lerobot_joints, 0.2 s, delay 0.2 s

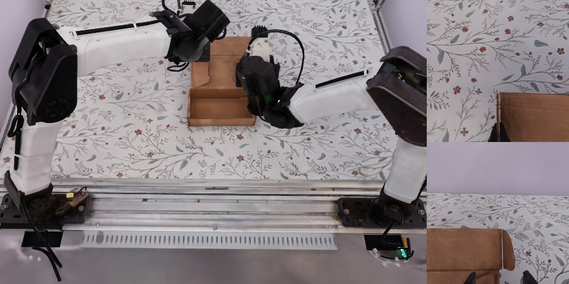R joints 55 112 55 33 53 16, 376 -99 140, 97 -1 -23, 0 -100 5, 39. L joints -48 124 101 -38 -34 -42, 413 72 125, 69 7 -72, 5 -100 -5, 0. Camera -179 13 750, 45 -1 -90, 1 -100 2
{"right_j1.pos": 54.7, "right_j2.pos": 111.8, "right_j3.pos": 55.3, "right_j4.pos": 32.9, "right_j5.pos": 53.0, "right_j6.pos": 16.4, "right_grip.pos": 42, "left_j1.pos": -48.5, "left_j2.pos": 124.5, "left_j3.pos": 100.8, "left_j4.pos": -38.1, "left_j5.pos": -34.4, "left_j6.pos": -42.2, "left_grip.pos": 0}

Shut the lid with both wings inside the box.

{"right_j1.pos": 51.9, "right_j2.pos": 114.8, "right_j3.pos": 56.8, "right_j4.pos": 36.4, "right_j5.pos": 50.7, "right_j6.pos": 14.2, "right_grip.pos": 43, "left_j1.pos": -48.5, "left_j2.pos": 124.5, "left_j3.pos": 100.8, "left_j4.pos": -38.1, "left_j5.pos": -34.4, "left_j6.pos": -42.2, "left_grip.pos": 0}
